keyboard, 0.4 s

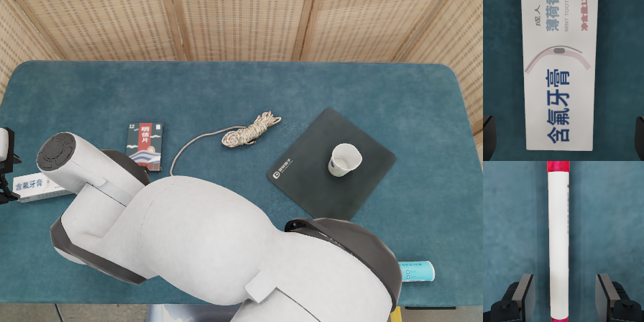R -270 804 193, 7 100 -2, -9 -1 -100, 38. L -539 751 240, 0 100 -1, 20 -1 -98, 85. Camera 857, 0 93 36, 100 0 0

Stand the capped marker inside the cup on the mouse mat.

R> a5 f13 w1 L> x1
